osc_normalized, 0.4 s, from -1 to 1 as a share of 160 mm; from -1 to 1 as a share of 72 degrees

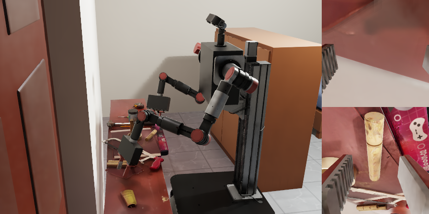R 353 -161 89, 21 41 -89, -89 45 0, 34. L 562 377 53, 36 8 -93, -41 91 -8, 66. Camera 514 1775 889, -9 -93 -34, -99 10 0

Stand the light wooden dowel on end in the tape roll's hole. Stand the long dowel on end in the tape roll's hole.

[0.000, 0.000, 0.000, 0.000, 0.000, 0.000, 0.02, -0.232, -0.666, 0.021, 0.060, -0.075, -0.398, -0.87]
